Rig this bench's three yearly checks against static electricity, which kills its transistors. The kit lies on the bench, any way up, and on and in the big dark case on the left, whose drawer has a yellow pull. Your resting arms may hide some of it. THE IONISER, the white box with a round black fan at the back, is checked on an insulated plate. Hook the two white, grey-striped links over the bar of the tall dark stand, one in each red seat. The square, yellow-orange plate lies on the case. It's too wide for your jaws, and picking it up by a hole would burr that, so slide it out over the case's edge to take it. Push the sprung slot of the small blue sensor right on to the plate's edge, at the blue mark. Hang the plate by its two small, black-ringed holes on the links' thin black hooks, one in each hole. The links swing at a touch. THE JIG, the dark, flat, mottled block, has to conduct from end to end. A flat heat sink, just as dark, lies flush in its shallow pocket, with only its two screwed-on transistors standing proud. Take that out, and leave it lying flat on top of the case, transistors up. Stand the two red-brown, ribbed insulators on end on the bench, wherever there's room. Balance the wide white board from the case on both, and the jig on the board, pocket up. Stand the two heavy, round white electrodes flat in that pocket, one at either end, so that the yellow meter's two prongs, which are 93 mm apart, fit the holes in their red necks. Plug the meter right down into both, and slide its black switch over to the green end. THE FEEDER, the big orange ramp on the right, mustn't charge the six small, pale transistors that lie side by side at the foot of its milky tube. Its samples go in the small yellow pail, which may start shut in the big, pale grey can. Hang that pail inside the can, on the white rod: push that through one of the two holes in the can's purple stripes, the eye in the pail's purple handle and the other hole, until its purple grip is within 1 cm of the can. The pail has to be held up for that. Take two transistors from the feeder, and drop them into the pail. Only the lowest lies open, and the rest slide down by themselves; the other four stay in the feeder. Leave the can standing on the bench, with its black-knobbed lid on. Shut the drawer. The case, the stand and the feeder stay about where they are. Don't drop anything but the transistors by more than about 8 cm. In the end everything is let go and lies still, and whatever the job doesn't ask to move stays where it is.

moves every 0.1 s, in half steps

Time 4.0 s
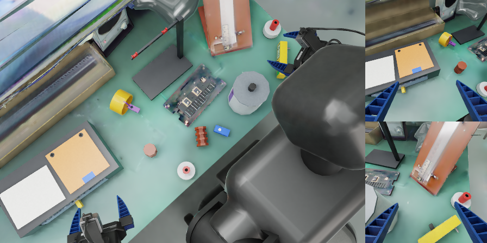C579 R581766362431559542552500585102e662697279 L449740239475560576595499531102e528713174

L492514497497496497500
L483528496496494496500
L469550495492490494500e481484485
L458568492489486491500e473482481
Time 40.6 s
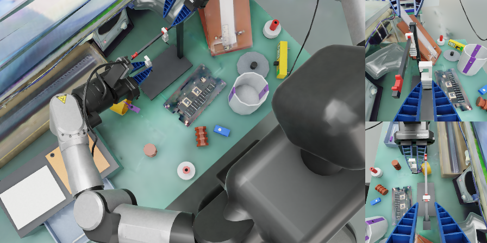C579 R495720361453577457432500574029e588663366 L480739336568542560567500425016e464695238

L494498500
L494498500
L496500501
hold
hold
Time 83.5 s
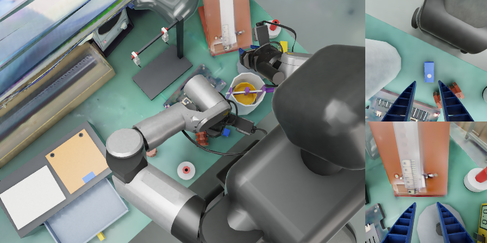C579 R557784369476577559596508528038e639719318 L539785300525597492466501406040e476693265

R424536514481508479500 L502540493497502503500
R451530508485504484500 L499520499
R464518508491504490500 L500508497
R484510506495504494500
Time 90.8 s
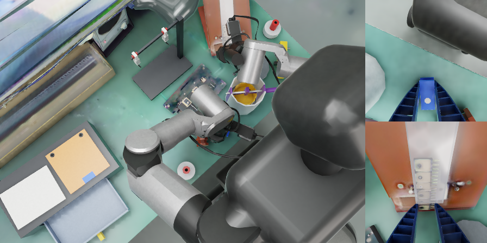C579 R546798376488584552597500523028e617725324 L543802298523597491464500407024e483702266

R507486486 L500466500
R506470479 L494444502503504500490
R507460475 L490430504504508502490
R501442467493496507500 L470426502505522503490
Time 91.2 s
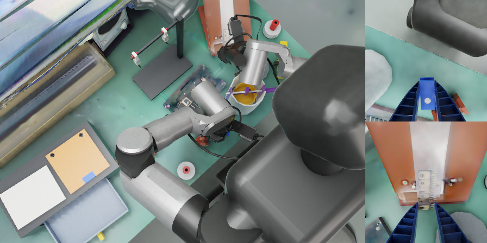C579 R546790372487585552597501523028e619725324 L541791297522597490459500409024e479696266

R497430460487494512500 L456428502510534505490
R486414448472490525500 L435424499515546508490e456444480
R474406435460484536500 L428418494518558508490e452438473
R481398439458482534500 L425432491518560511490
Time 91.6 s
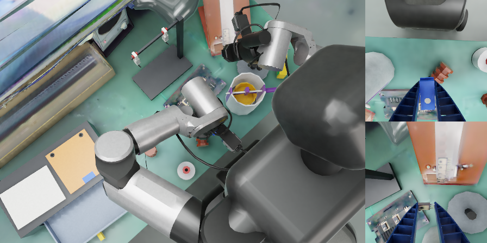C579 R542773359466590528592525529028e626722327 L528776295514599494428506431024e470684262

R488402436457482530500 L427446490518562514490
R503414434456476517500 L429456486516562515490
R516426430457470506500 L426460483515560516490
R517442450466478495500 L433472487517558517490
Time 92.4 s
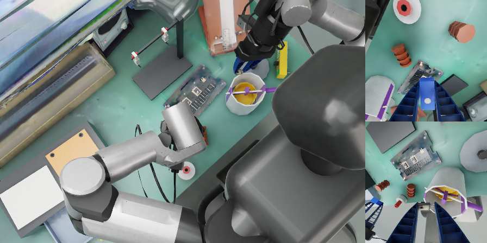C579 R550754335475592471591533524028e626710345 L502766294493598519401490513024e459668247

R539530442487518452500e467482532 L460498506518534532490e497520484
R534530438490514458500e473480529 L474496504514526531490e500528497
R534528451494512463500 L483496502513518526490
R525522465495510473500 L490496501509514519490
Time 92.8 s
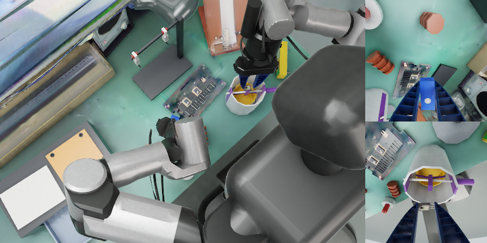C579 R557760325498594466599505510028e620708349 L496765296477592532409467527024e459672246

R513514472495506483500e486486518 L493498495503508513490
R507506486499502493500e496480520 L496498498501504507490
R504502499
hold
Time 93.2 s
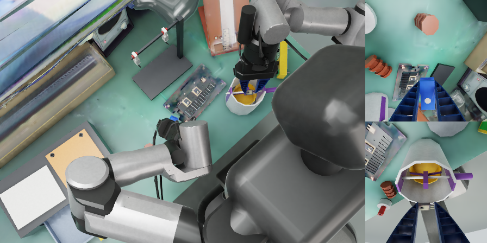C579 R558762323503594465600500508028e619706351 L495765296473590534412463529024e460673247

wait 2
R500516497
R502534496
R505552493e510492505
R508562491e509490508
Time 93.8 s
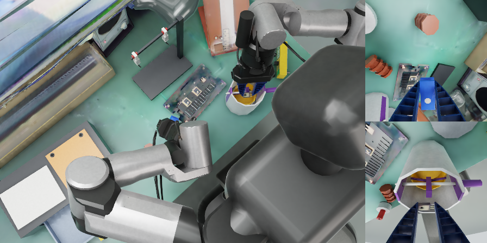C579 R557769322502594466600501509028e620706350 L495765295474590534412463529024e460673247

R510550499
R504536499
R502518496
R505508493e501494504
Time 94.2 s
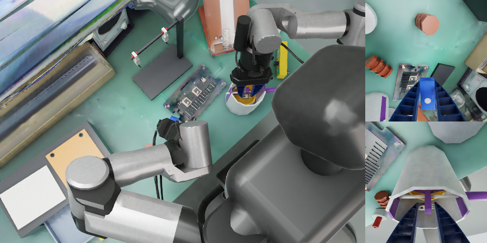C579 R558775323502594466600501509028e620706351 L495765295474590534412463530024e460673247

R505504493e502492506
R504500499
hold
hold
hold
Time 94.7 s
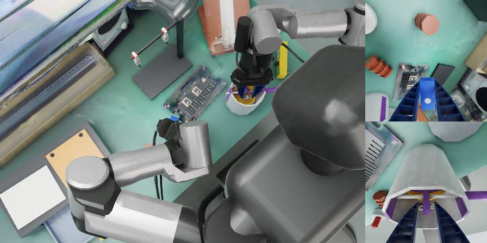C579 R558775322503594466600500509028e621705351 L495765295474590534412463530024e460673247

R501500499499500499514
R500500500499500499508
hold
hold
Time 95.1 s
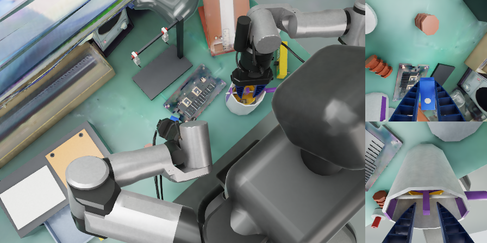C579 R558775322503594465600500509036e620705351 L495765295474590534412463530024e460673247

hold
hold
hold
R500482500
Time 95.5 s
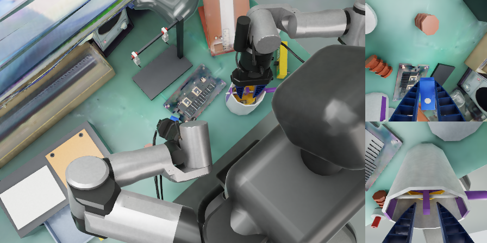C579 R558775322504594465600500509036e620704352 L495765295474590534412463530024e460673247

R500464500
R497444505
R497432508503500503500e502452533
R489436523514502509500e506442537
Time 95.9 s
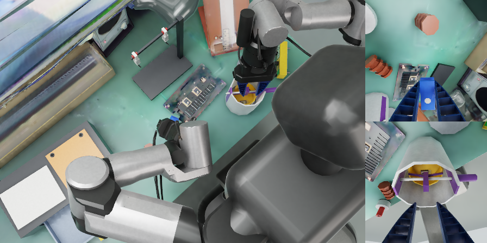C579 R558763322502594466600501508036e620699355 L495765295474590534412463530024e460673247

R486446539523502511500
R487464549526502509500
R486480560529502506500
R488494583538500504500e490458522
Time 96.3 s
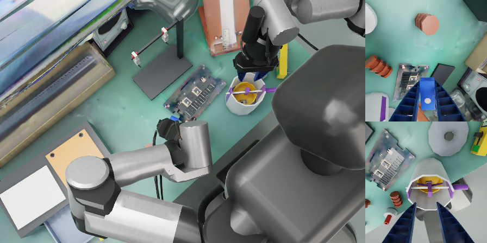C579 R555758333497599485600504507036e620692360 L495765295474590534412463530024e460673247

R488502601544498501500e486454523
R485510610551494503500
R478514608556492506500
R479522582548488506500
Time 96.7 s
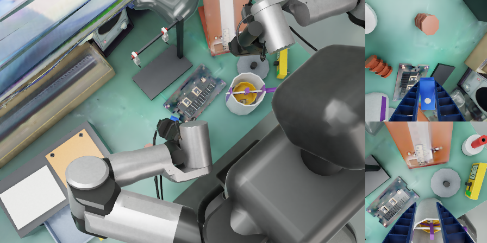C579 R551760356493597523599504513036e617688362 L495765295474590534412463530024e460673247

R479530558538486507500
R486550542531488505500e493514495
R494568529523492501500e491524490
R500584524519496497500
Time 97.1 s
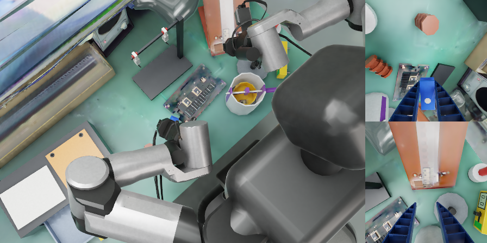C579 R547769367487589544598504521036e615692361 L495765295474590534412463530024e460673247

R502598520516498497500
R509596510509498495500
R511580509507500496500
R508556509506500498500
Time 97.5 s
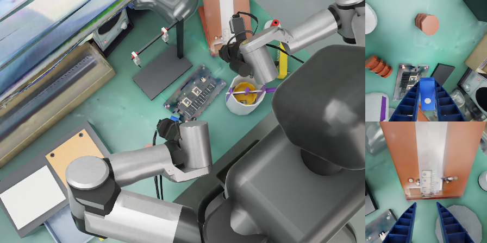C579 R546785370487585551597501523036e613700356 L495765295474590534412463530024e460673247

R508542501503500497500
R506522500
R506512495
R507506496
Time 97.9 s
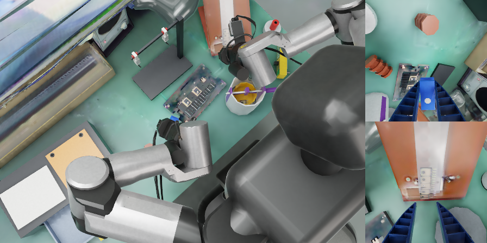C579 R546789371488584553597500523036e612702355 L495765295474590534412463530024e460673247

R507506496
R506506498
R504504499
hold
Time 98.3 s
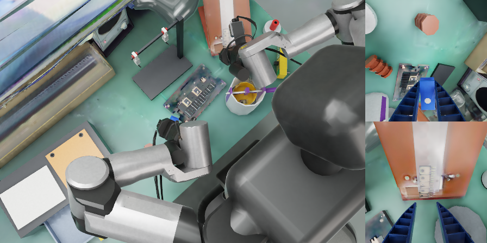C579 R547789371488584552597500523036e612702355 L495765295474590534412463530024e460673247

hold
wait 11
R499512508
R499524517500498500500
R500532518501496499500
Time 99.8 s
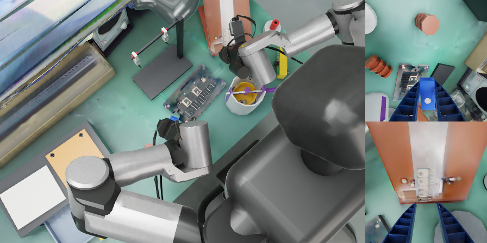C579 R547792373487584553597500524036e612703355 L495765295474590534412463530024e460673247

R499532517
R498524510
R498516507
R496514504
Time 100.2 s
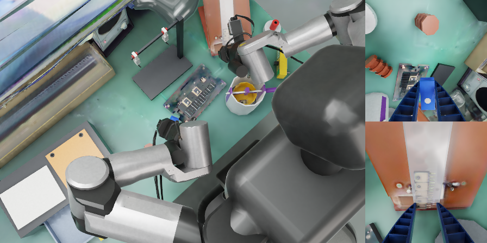C579 R547797376487584553597500524036e612704354 L495765295474590534412463530024e460673247

R497514503
R499510501
R499510501
R499510501497498500494
R499510501497498500494
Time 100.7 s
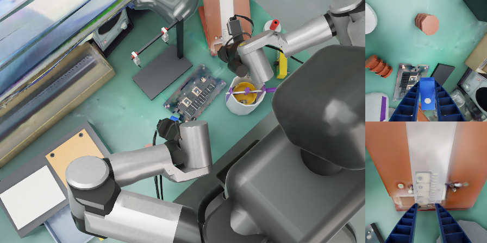C579 R546797376486584552597500525030e612704354 L495765295474590534412463530024e460673247

R501510501499500499488
R503510503500500497488
R508506501500502497488
R500500500500500500489
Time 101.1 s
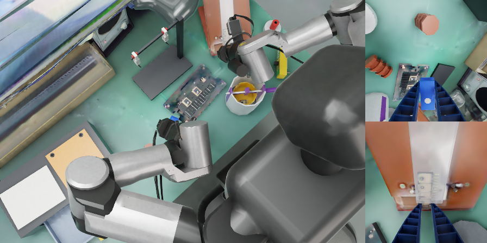C579 R546796376485584552597501526014e612704354 L495765295474590534412463530024e460673247

R500500500500500500491
R503500500500500500493
R503500500500500500494
R501500501500500500495
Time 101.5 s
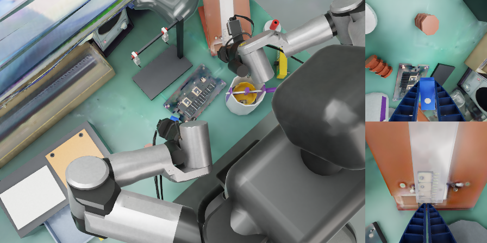C579 R546797376485584552597501526001e612704354 L495765295474590534412463530024e460673247

hold
hold
hold
R500496497500502497500
R502494493500504497500
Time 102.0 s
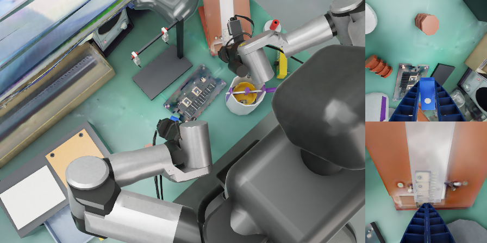C579 R547797376487584553597500525000e612704354 L495765295474590534412463530024e460673247

R496490490499504499500
R489488488
R488490492
R487492498
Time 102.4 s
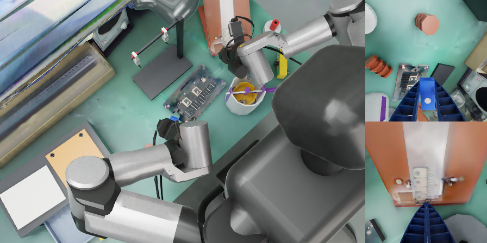C579 R548796374489585552597499523000e611704354 L495765295474590534412463530024e460673247

R489494499500502503540
R489494499500502503540
R489494499501500501529
R490496498500500500510
